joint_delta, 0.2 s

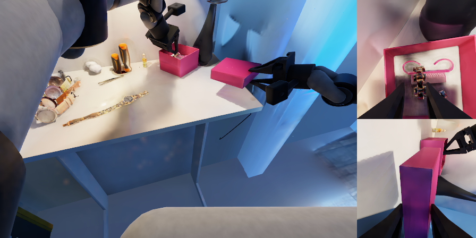R joints -33 92 -37 -132 -18 -18 -2, 495 -150 80, 62 70 -36, 24 27 93, 32. L joints -90 10 -78 -35 71 43 -37, 681 81 70, 40 -37 -84, -67 -74 0, 25. Torso joints 707. Base. Camera 64 62 348, 70 0 -72, 0 -100 0

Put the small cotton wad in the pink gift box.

R500500500500500500500498 L500505501492500505500501 B500500500
